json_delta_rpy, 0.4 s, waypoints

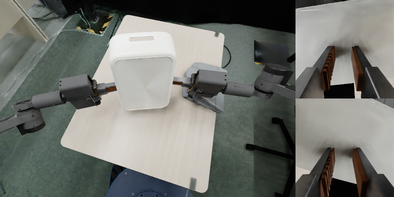R 560 -93 149, 18 98 -5, -10 7 99, 18. L 534 127 152, 26 -97 -6, -13 2 -99, 17. Base. Head 0 67. Camera 302 0 595, 39 1 -92, 0 -100 -1

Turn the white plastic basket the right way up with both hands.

{"right": {"position": {"x": -9.5, "y": 6.0, "z": 14.5}, "rotation": {"roll": 0.3, "pitch": -5.7, "yaw": 3.3}, "grip": 0.25}, "left": {"position": {"x": -7.0, "y": 2.4, "z": 15.4}, "rotation": {"roll": 0.8, "pitch": -5.9, "yaw": -3.0}, "grip": 0.26}, "base": {"forward": -0.1, "left": 0.0, "turn_left": 0.0}, "head": {"pan": 0.0, "tilt": 0.1}}
